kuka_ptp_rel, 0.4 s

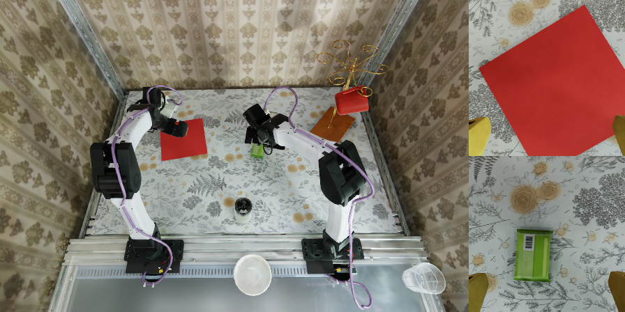R joints 36 109 85 -45 19 43, 390 -95 102, 46 -7 -88, -19 -98 -2, 93. L joints -1 107 84 -39 7 18, 457 278 104, 44 -14 -89, -33 -94 -2, 93. Camera -160 6 933, 50 2 -87, 0 -100 -2

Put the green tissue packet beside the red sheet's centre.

R: PTP_REL {A1 0.71, A2 3.09, A3 5.43, A4 -4.61, A5 -1.36, A6 1.58}
L: PTP_REL {A1 -0.65, A2 2.95, A3 5.19, A4 -4.86, A5 -0.49, A6 0.87}
